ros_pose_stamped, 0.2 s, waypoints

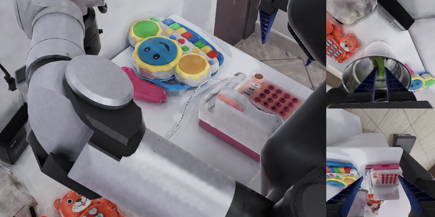R 265 -271 112, -1 26 -96, -100 -4 0, 103. L 450 119 121, 0 0 -100, 83 -56 0, 26. Camera -75 510 877, 43 -49 -76, -75 -66 0
right_pose: {position: {x: 0.2655, y: -0.2714, z: 0.1119}, orientation: {x: -0.713, y: 0.688, z: 0.096, w: 0.092}}
right_gripper: {position: 0.1034}
left_pose: {position: {x: 0.4501, y: 0.1187, z: 0.1215}, orientation: {x: 0.883, y: 0.469, z: -0.001, w: 0.001}}
left_gripper: {position: 0.0260}

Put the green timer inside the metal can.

right_pose: {position: {x: 0.2655, y: -0.2715, z: 0.1119}, orientation: {x: -0.713, y: 0.688, z: 0.095, w: 0.093}}
left_pose: {position: {x: 0.4484, y: 0.1206, z: 0.0979}, orientation: {x: 0.883, y: 0.469, z: -0.003, w: -0.003}}
left_gripper: {position: 0.0000}
